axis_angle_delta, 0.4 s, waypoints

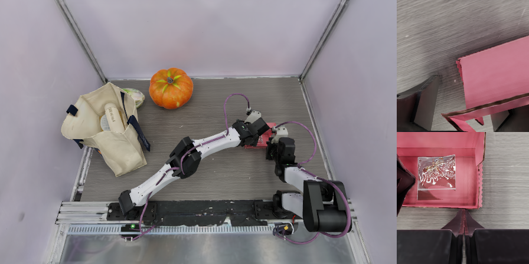R 279 -306 25, 82 3 -58, 3 -100 -1, 0. L 340 -197 21, 62 -17 -77, -31 -95 -3, 65. Camera -168 12 962, 50 1 -87, -1 -100 -2

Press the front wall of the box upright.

right position: -0.2 0.0 0.1; rotation: -0.06 -0.99 0.09 0.6
left position: -0.3 0.5 -0.9; rotation: 0.91 0.29 -0.30 1.7; gripper: 6.5
